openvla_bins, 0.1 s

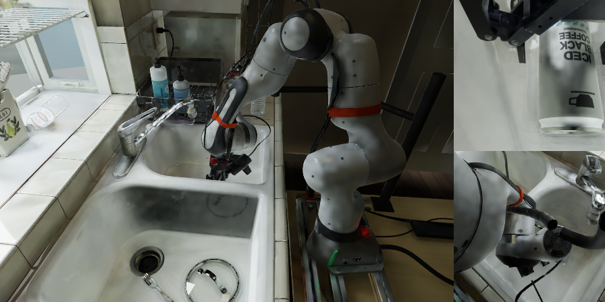R -46 162 1153, -15 91 38, 46 -28 85, 79. Camera 657, 0 -80 -60

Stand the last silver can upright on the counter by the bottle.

128 128 128 128 128 128 229
